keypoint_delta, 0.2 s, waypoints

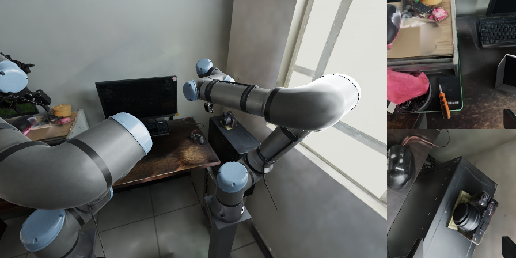R 136 464 945, 30 85 43, 59 -52 62, 87. L -628 334 637, -15 88 44, 96 2 29, 88. Camera 760, 0 55 84, 100 0 0

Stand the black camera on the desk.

R507580528598481484508465520
